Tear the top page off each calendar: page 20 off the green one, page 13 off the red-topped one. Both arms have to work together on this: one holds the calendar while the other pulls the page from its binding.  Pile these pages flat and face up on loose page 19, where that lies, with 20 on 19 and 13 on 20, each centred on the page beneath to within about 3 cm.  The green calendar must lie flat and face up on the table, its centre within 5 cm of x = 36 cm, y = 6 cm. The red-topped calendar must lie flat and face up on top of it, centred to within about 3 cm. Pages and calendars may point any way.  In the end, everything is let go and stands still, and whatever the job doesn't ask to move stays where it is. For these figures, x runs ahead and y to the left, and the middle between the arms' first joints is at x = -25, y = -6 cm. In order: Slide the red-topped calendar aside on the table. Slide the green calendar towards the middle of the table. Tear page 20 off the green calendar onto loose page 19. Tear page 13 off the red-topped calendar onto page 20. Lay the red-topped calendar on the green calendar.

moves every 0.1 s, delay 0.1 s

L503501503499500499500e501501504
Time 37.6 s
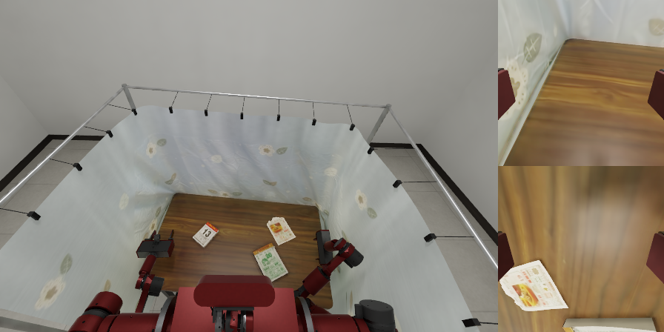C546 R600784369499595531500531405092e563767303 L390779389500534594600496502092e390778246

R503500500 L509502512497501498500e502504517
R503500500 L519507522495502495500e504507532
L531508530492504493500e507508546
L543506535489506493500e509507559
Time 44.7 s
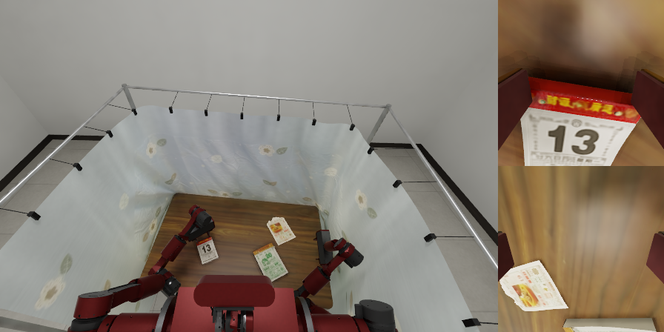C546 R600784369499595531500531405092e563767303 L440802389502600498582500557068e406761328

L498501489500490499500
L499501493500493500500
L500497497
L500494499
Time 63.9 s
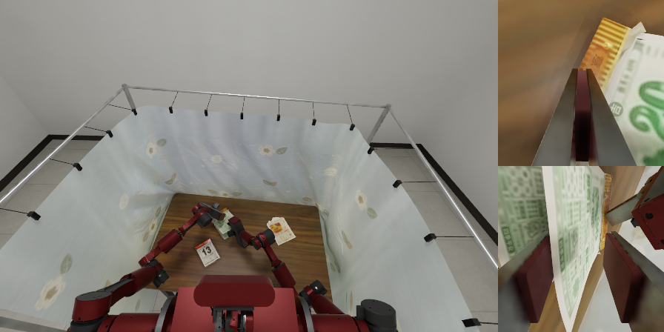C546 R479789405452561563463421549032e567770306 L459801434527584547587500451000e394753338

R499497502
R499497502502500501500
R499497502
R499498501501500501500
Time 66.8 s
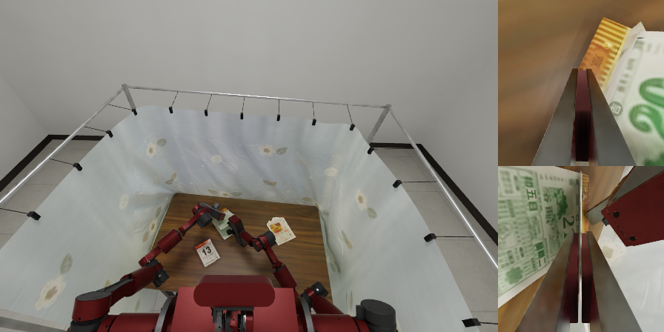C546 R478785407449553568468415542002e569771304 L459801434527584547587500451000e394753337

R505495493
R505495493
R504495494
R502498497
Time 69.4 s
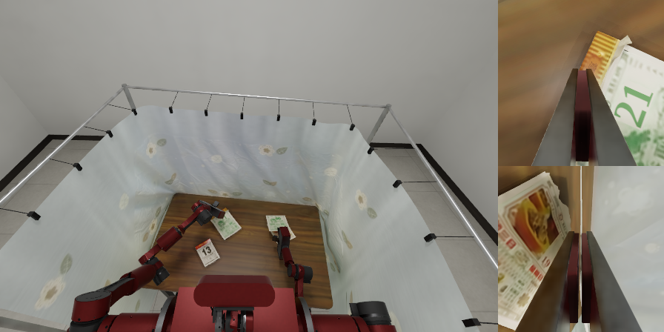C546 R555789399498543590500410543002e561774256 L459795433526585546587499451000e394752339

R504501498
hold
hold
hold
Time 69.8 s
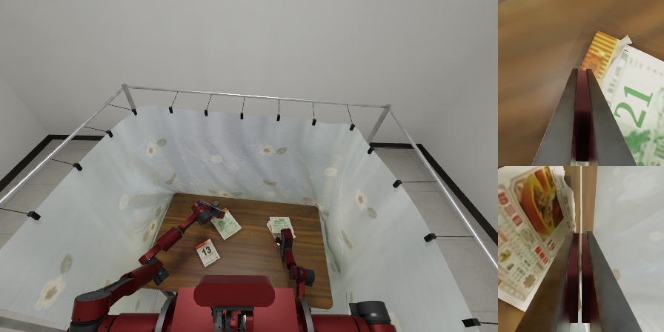C546 R557789398500543590500410543002e560773254 L459795433526585546587499451000e394752339

R500501500500500500540
R500502501500500500540
R500502500500500500540
R500501500500500500529
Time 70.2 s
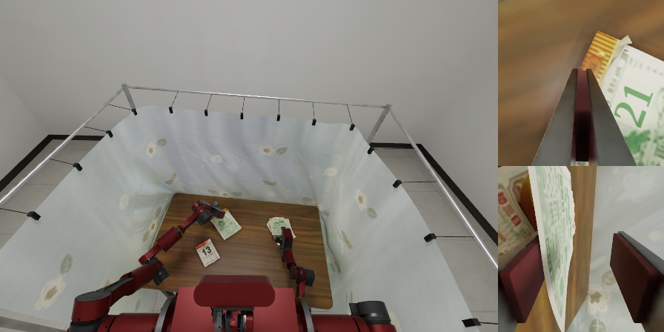C546 R557789398500542591500409542049e560773254 L459795433526585546587499451000e394752339

R499501500500500500513
hold
R500500494
R500500488
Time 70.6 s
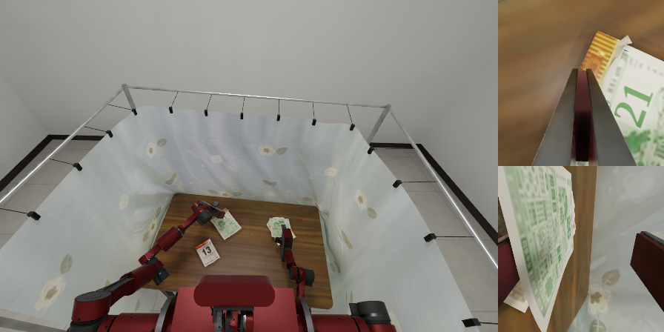C546 R557789398500542591500409542070e560773253 L459795433526585546587499451000e394752339

R500499486
R500497487
R500496489
R500497490
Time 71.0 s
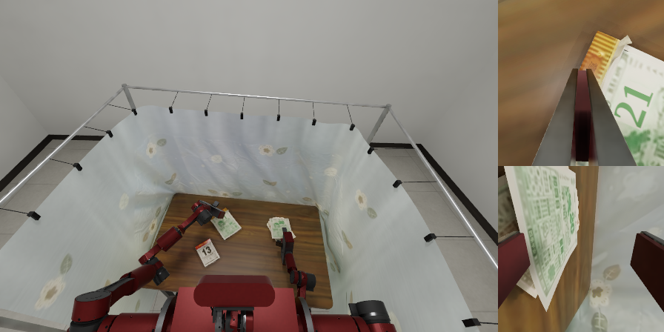C546 R558788393501542591500409542070e560772248 L459795433526585546587499451000e394752339

R500497491
R499493492
R499489494
R500488494
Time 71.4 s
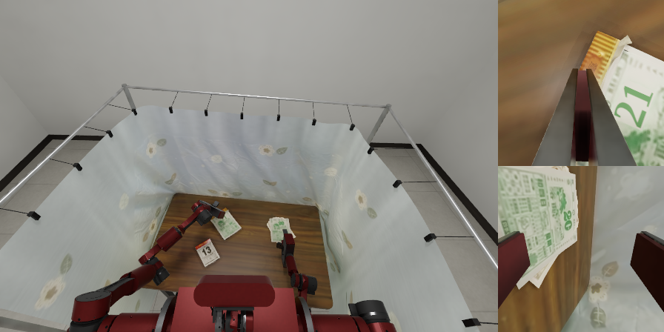C546 R558785389500542591500409542070e560771245 L459795433526585546587499451000e394752339

R500488494
R500487494
R499488495
R499493497
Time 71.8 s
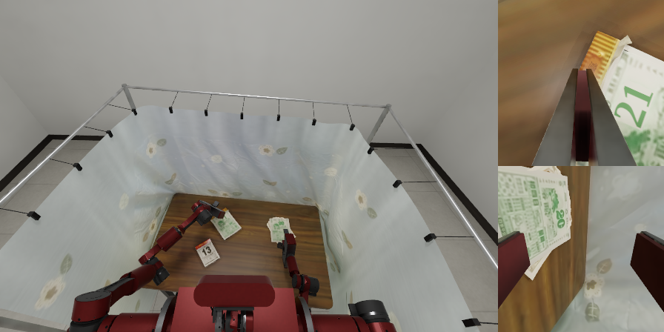C546 R558780387500542591501409542070e558770244 L459795433526585546587499451000e394752339

hold
hold
hold
L501501495500502500500e500503497
L502504484499505499500e498512487
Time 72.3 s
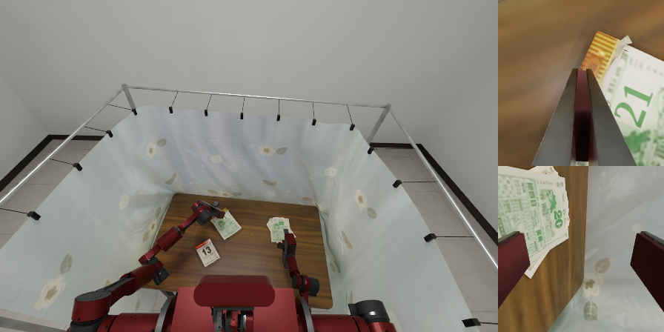C546 R558779387500542591501409542070e558770244 L459795433526585546587500451000e394753338

L501506469499508496500e497523475
L498508455499511495500e495532462
L492507447499513495500e495535453
L484505442501514495500e494535445
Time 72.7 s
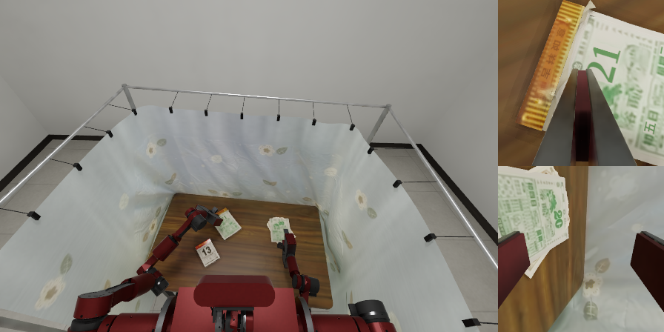C546 R558779387500542591501409542070e558770244 L459795420537583541579496439000e392761327

L477503440503514495500e494534439
L471502440504512496500e494529438
L468500444505510498500e495523441
L470499451505508499500e496516449
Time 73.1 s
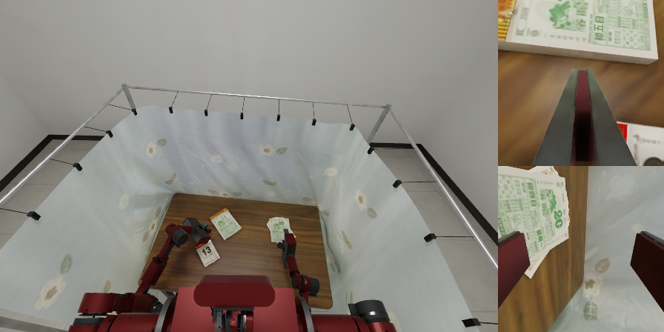C546 R558779387500542591501409542070e558770244 L449795396550578538564496424000e390774304

L476498461504506500500e497510460
L485499476502504501500e498505476
L495500492e499502492
L499501498
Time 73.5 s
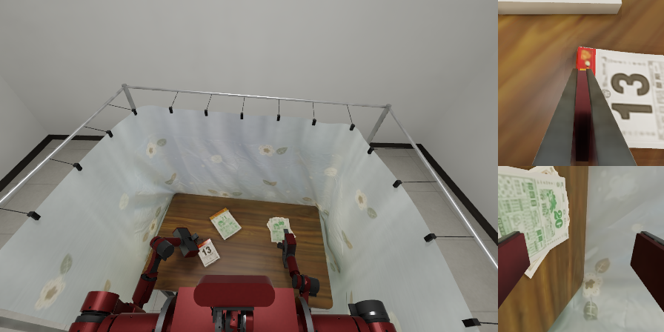C546 R558779387500542591501409542070e558770244 L440795382552577537558500419000e389778289

hold
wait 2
R485505502498498501500e498501504
R445513504494492505500e491500513
R395521502488484508500e480498524
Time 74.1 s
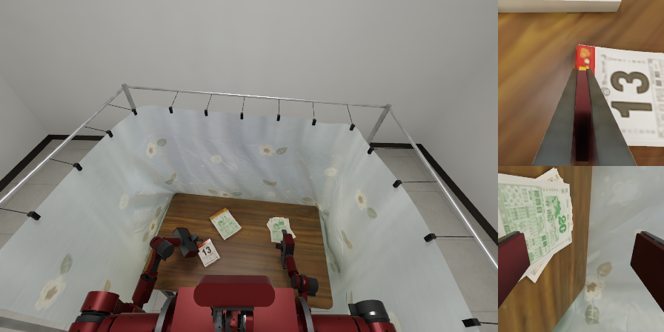C546 R552781386497545589500411545070e556770245 L440795382552577537558500418000e389778289

R358520492484478507500e472495533
R343513477484475502500e469492538
R349507462485474496500e468489539
R372504452488476490500e469486537
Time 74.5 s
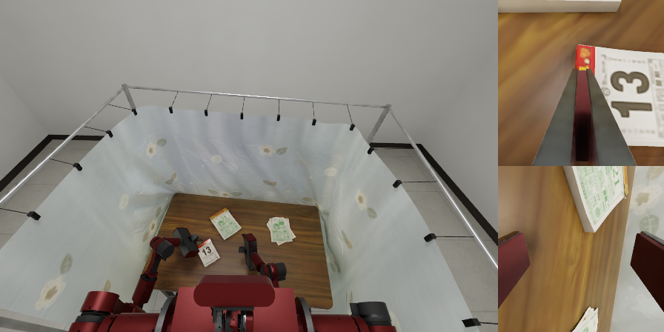C546 R485790377465565567483425564070e544767259 L440795382552577537558500418000e389778289

R408502454492482487500e475487531
R439502462496487487500e480488524
R469501479499493491500e488492514
R489500492499497497500e495497506
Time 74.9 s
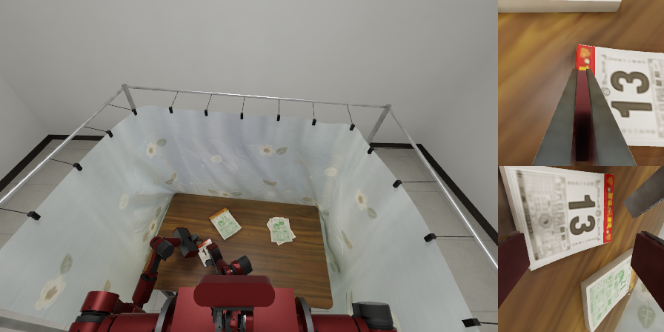C546 R455790361464576554458435564070e536762270 L440795382552577537558500418000e389778289

R498499499
hold
hold
hold
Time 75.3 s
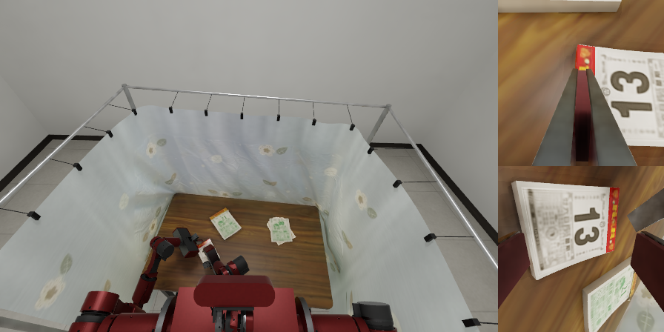C546 R455791360464577553458436564070e535762271 L440795382552577537558500418000e389778289

R501506498500500500460 L502502501
R503511497500500500460 L504505502
R504513497500500500484 L504506502
R504512497 L503506501
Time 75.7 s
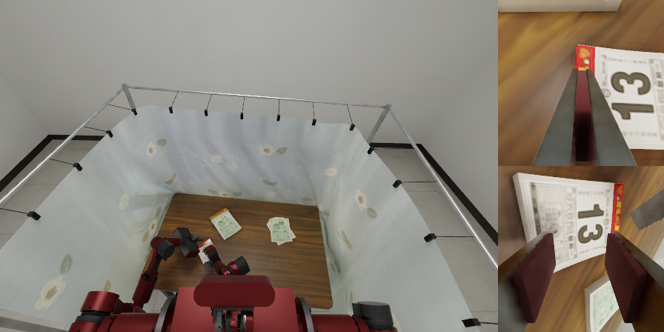C546 R456793361464576554458435564033e536763270 L441796382552577537558500418000e389778289

R504512497 L502506501
R504513496 L502505500
R504513496 L501504500
R504513496 L501504501
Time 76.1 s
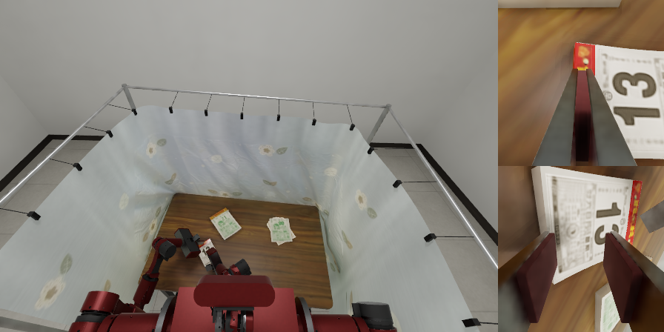C546 R458798359464576554457435563032e539765269 L441798382553577537558500418000e390778288

R501511500 L501504501
R498509504 L500504500
R495505508 L499504499
R494501510 L499504499
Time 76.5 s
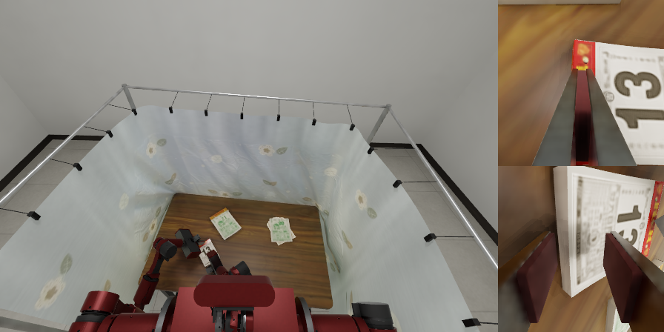C546 R457803359464577553457436564032e540766268 L442800383553577537557500418000e390779288

R496496507 L500503499
R498492502 L500503500
R499490501502501501500 L499503500
R499490502503501501500 L499503499
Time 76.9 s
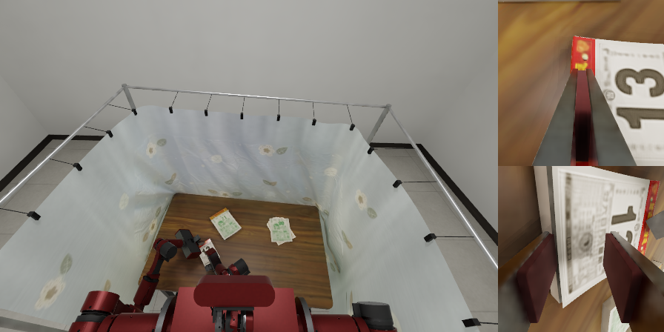C546 R456802361464577553457436564032e539765270 L442800383553576537558500418000e390779287

R499492502502500501500 L500503499
R499493502504500503500 L499503499
R499493502505500504500 L499502500
R499495502505500503500
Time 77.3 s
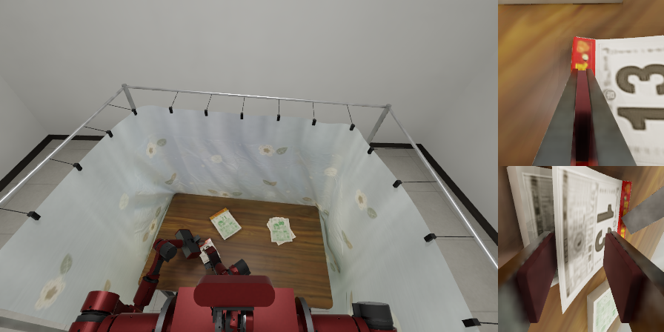C546 R455797363462572558460431560032e540765269 L442800383553576538558500418000e390779286

R499495502505500503500 L500502499
R499495501504500503500 L499502499
R499496501503500503500 L499502499
R500496501503500502500 L500502499
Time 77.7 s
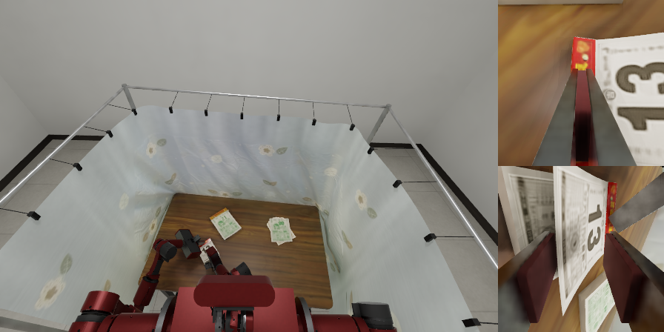C546 R455795363459566562463425555032e543767268 L442800383554575538558500418000e390779286

R500497502503500502500
R499497502503500502500 L499502499
R499498502503500502500
R499498502503500502500
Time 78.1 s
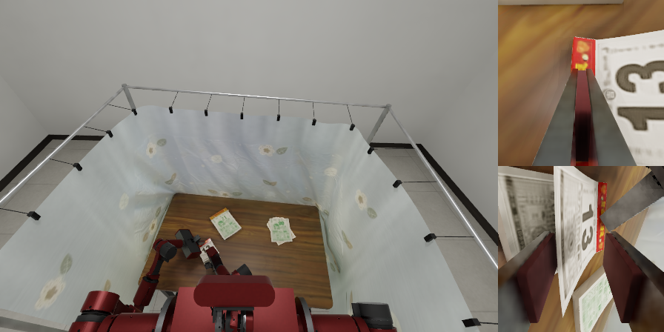C546 R455794364456562565465422552032e545768267 L442800383554575538558500418000e390779286

R499498501
R499498501502501501500
R499498502502501502500
R499498501502500502500
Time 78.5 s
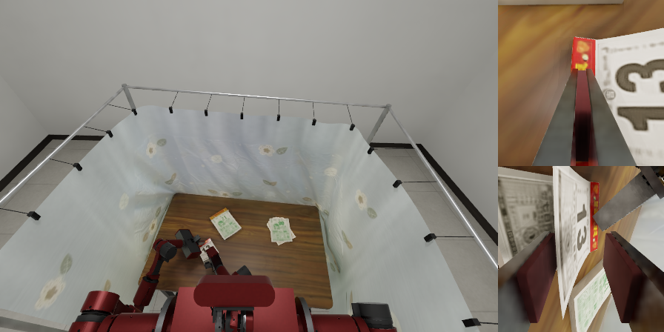C546 R454792365455558568468419549032e546769266 L442800383554575538558500418000e390779286

R499499501502500501500
R499499502502500501500
R499498502502500501500
R500498502502500501500
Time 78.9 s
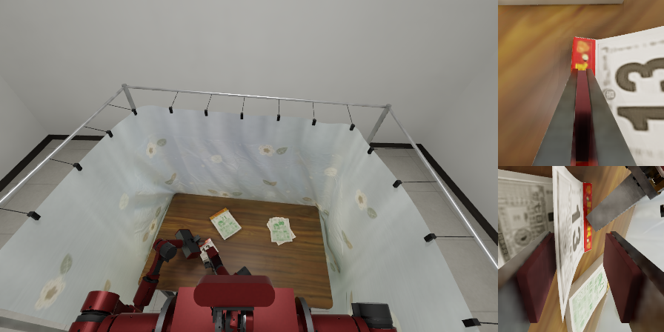C546 R453791366454555569469417546032e547770266 L442800383554575538558500418000e390779286

R499498501502500502500
R500498501502500502500
hold
hold
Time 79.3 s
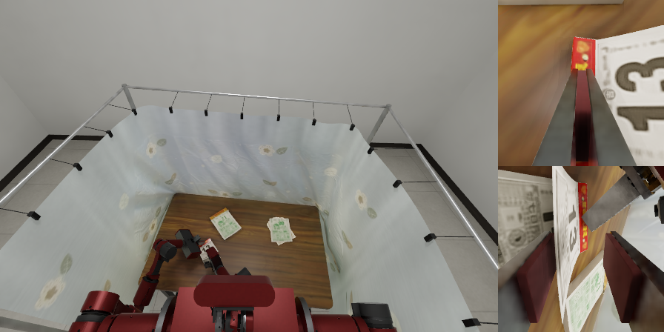C546 R453791366453553571470415544032e548770265 L442800383554575538558500418000e390779286

hold
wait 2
R500500500500500500469
R500501500500500500469
R499500500500500500493
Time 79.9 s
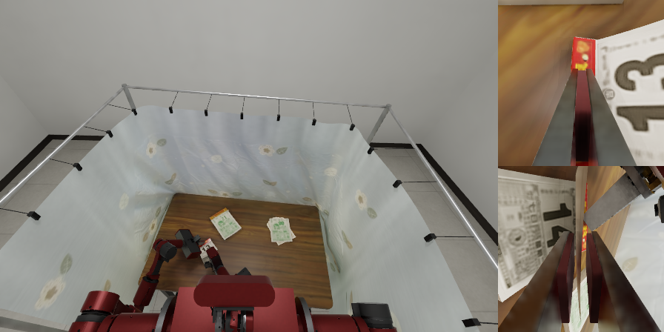C546 R454791366453553571470415544005e548770265 L442800383554575538558501418000e390779286

hold
hold
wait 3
R502498497
R504496495
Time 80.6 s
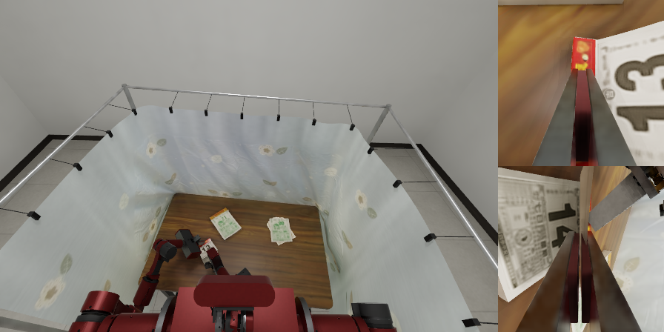C546 R454792365453554570470416545001e548770265 L442800383554575538558501418000e390779286

R505495493
R505495493
R504496493
R503492496 L500495500
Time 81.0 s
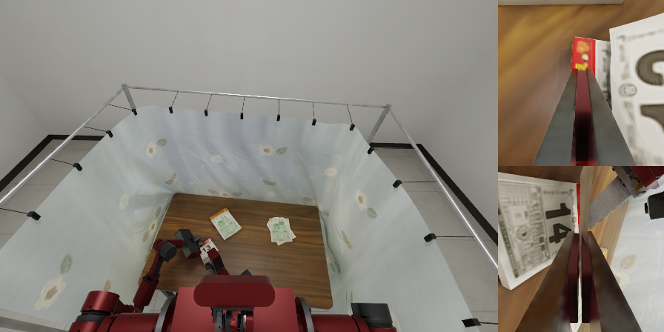C546 R455789363453553571472415544002e549770263 L442800383554575538558501418000e390779286

R502489498 L500489500
R501487499 L501488500
R501488499 L502487501
R500487498 L501486501
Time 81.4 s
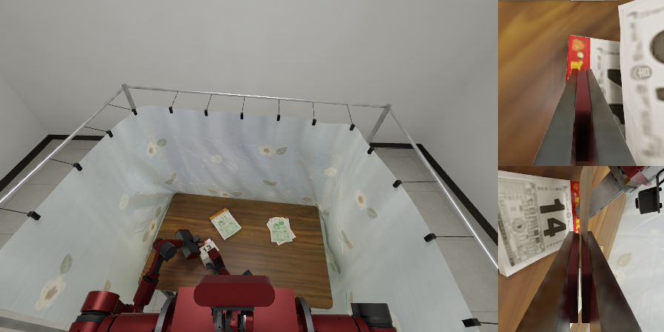C546 R456784362453553571471415544002e549770262 L442799382553577536557499418000e390779287

R500491499 L500490501
R500496500 L500495501
hold
hold
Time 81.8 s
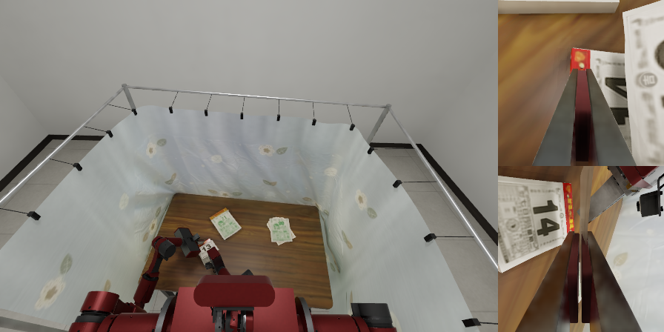C546 R456781362453553571471415544002e548770262 L442795382552577536557500418000e390778289

hold
R509501507500502500500e501500500
R533505527500509501500e504502500
R566510549499518502500e509504501
R598515562500524502500e513505501
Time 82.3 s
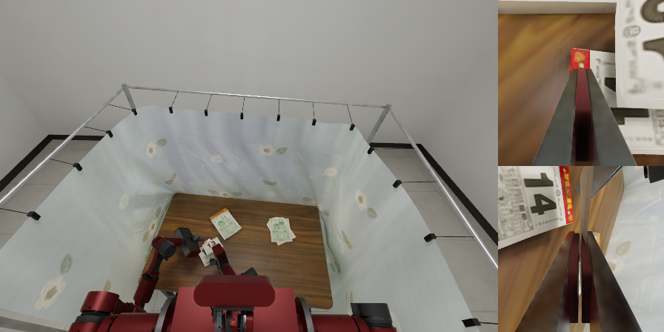C546 R470783373462553576478415548002e550770262 L442795382553577536558499418000e390778290

R622517565501528501500e516506501
R638518558501530500500e518507502
R642514546502529499500e518506502
R632511531503525498500e517506501
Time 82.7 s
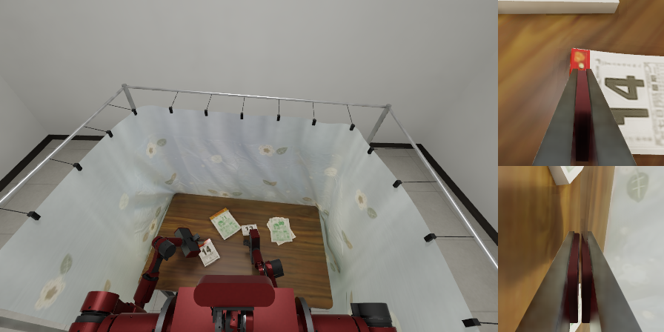C546 R518789395492551585498414551002e555773263 L442795382553577536558499418000e390778290

R606507517503520497500e514504501
R565503507501512498500e509503501
R524501502500504499500e503501501
R504500500
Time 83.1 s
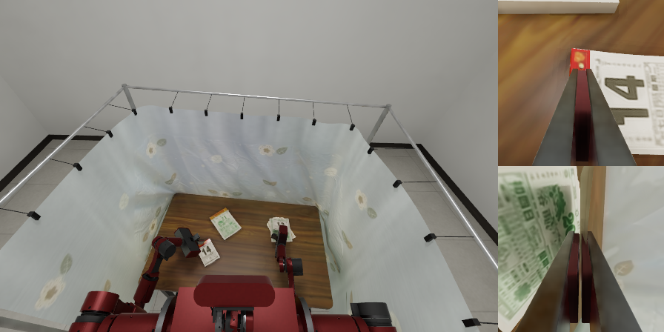C546 R557792402515549586508413548002e560774263 L442795382553577536558499418000e390778290

hold
hold
hold
R500501500500500500540
R500502500500500500540
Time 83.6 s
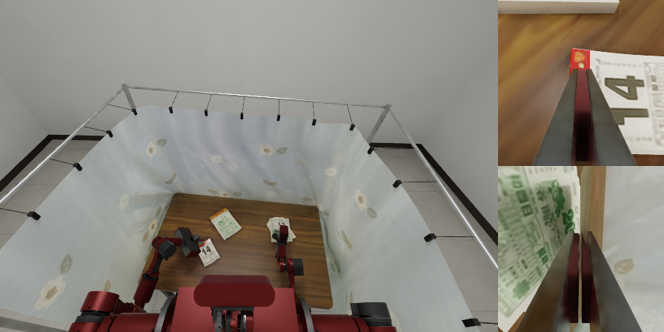C546 R557792402515549586508413548012e560774263 L442795382553577536558499418000e390778290

R499502500500500500540
R500502500500500500529
R500501500500500500513
hold
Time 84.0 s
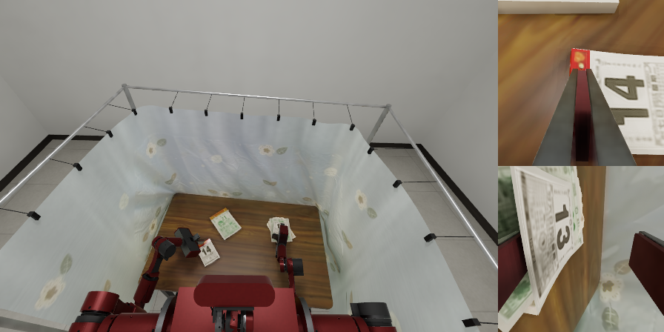C546 R557792402515549586508413548069e560774263 L442795382553577536558499418000e390778290

R499500494
R498500489
R498499487
R498497487
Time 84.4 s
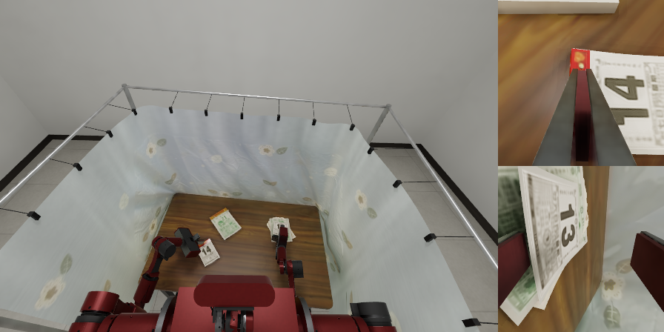C546 R556793399515549586508413548070e560774260 L442795382553577536558499418000e390778290

R498496488
R498496490
R498497491
R499494493
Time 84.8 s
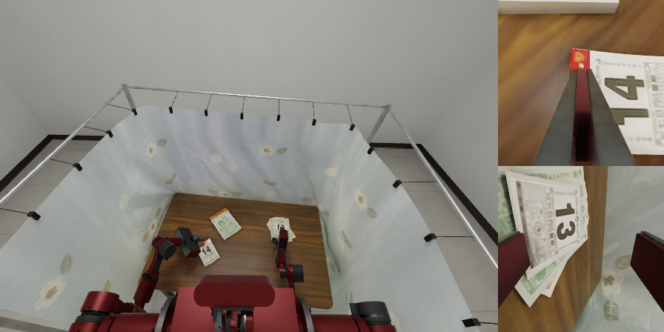C546 R555791394515549586508413548070e559773255 L442795382553577536558499418000e390778290

R499489494
R499487494
R499487494
R499487495
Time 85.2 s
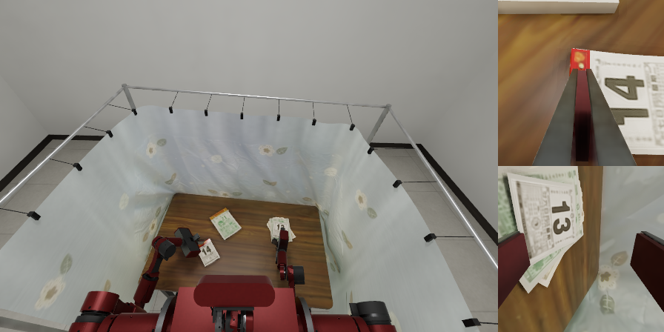C546 R555786392515548586508413548070e558772254 L442795382553577536558499418000e390778290

R498488495
R499494497
hold
hold
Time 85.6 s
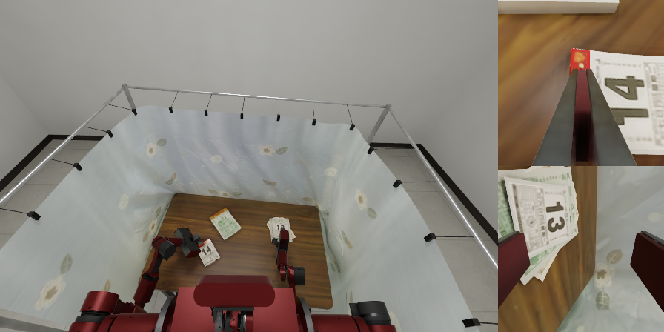C546 R555783390515548586508413548070e557772253 L442795382553577536558499418000e390778290

hold
L500500499499499499500e502501498
L501499498497495497500e507501496
L501497497494489494500e514502493
L501496495491484492500e521502490
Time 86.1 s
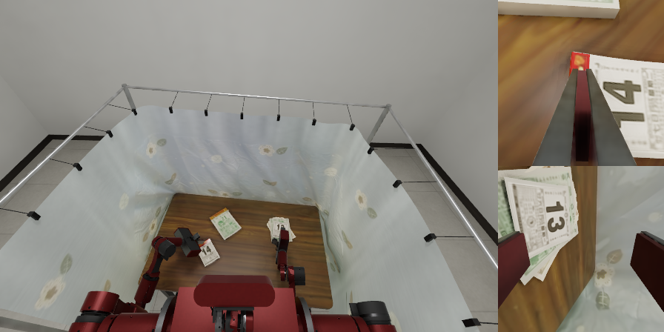C546 R555783390515548586508413548070e557772253 L442794382553576538564493423000e394779288

L501496493488480490500e527502488
L501497491486477488500e531501487
L500497488484474487500e535500485
L499498486482472486500e537499484
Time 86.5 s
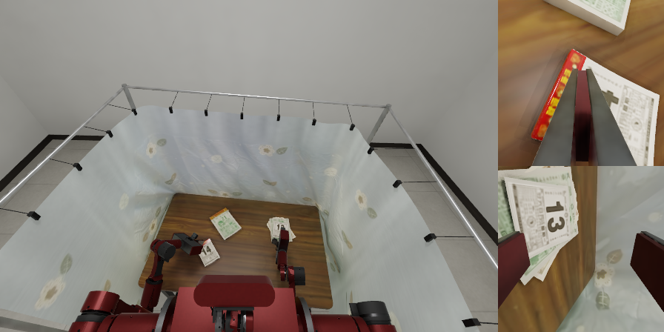C546 R555783390515548586508413548070e557772253 L442792379552575540582468453000e406779284

L499500485482472485500e537497484
L498501483482472485500e537495484
L498502481481473486500e536494486
L498502481482476487500e532493489
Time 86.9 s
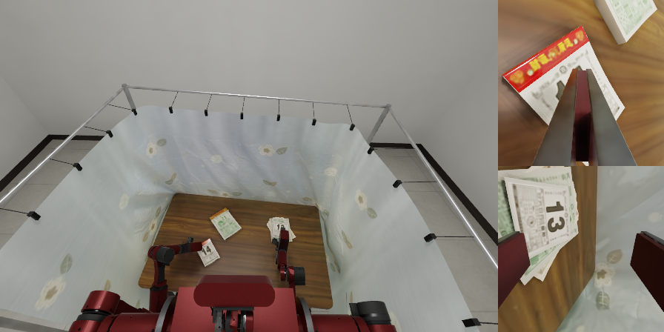C546 R555783390515548586508413548070e557772253 L441792372551575541582443502000e420777278

L498502483484478489500e528492490
L498503485487481491500e524493491
L500502488490487493500e518494493
L500502492494493496500e510496496
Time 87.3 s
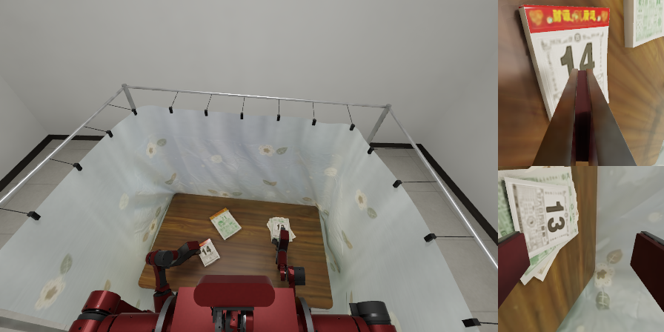C546 R555783390515548586508413548070e557772253 L441793366551576540570436532000e429775274

L500501497498497498500e504499498
hold
hold
hold
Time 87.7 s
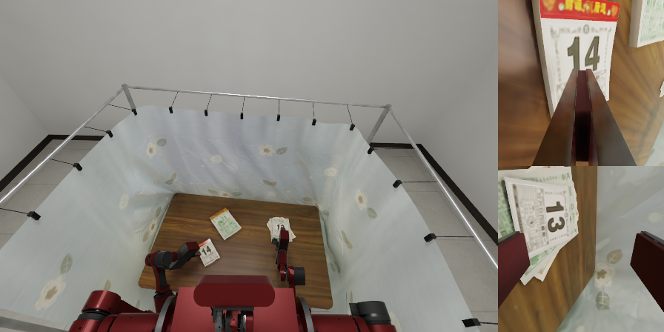C546 R555783390515548586508413548070e557772254 L441793365551577539567436538000e431774274

hold
R496501501500500502500e500500501
R485505504499499506500e500501507
R470509508498498512500e501502514
R455512512496497518500e501503521
R443514513493495523500e501503527
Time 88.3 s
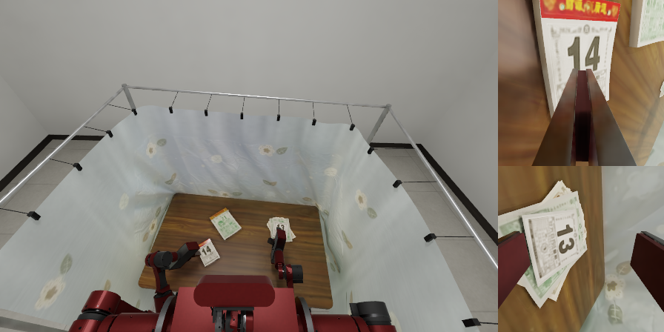C546 R545786392507552585519416551070e557772257 L440793365551577539567436538000e431774273

R433515511491495526500e502503532
R427514508489495527500e503502536
R422513504485494528500e503501540
R421510498482494528500e502498543
